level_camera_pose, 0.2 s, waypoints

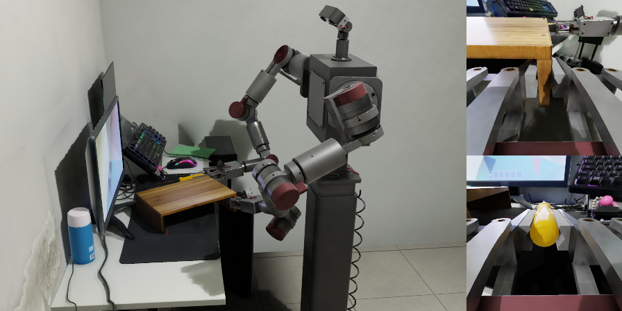R -156 813 1959, -92 6 -38, -39 0 92, 19. L -7 815 1755, -55 26 80, 82 0 57, 13. Camera 856, 0 34 94, 100 0 0
R461703740408506462461500592019 L498704689445526580582500557013

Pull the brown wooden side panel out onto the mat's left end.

R461704740408506462461500592000 L498704689445526580582500557000
